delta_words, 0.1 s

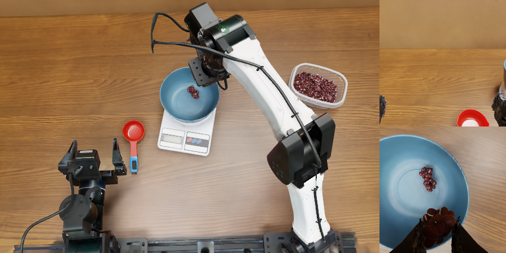R 38 735 395, -10 98 19, 91 1 40, 18. L -232 727 212, -6 11 99, 100 1 5, 94. Camera 913, -1 94 33, 100 1 0

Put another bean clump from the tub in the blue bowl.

R left 32 down 18 near 3 ccw 4 close 13 L right 0 tipaway 0
